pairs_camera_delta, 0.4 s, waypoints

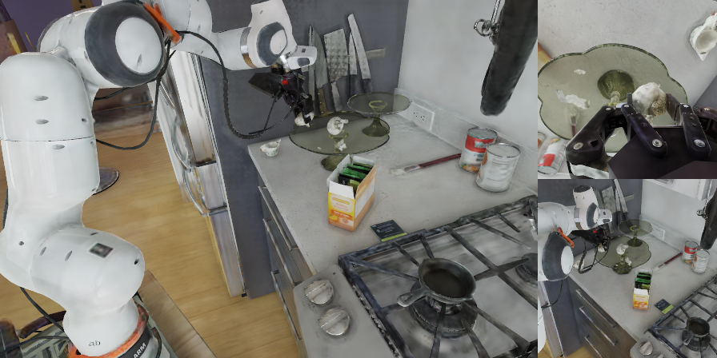R 104 -190 998, 33 70 63, -48 -45 75, 48. Camera 576, -10 -83 -55

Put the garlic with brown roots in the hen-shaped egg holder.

position x=-9 y=-13 z=-15 rotation rx=-1.0 ry=+0.1 rz=+0.2 grip=-40
